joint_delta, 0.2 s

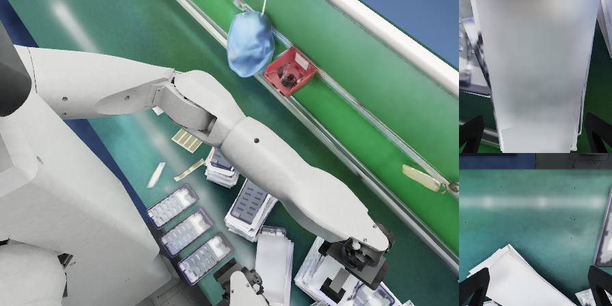R joints -32 -72 86 129 61 21 62, 232 -237 90, 0 0 -100, -5 100 0, 89. L joints 59 -8 -87 -68 -35 2 76, 476 -338 184, 10 -15 -98, -24 96 -17, 89. Camera 202 -232 940, 25 35 -90, 82 -58 0

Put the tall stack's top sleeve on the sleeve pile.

R500500500500500500500501 L497500497502498499497501
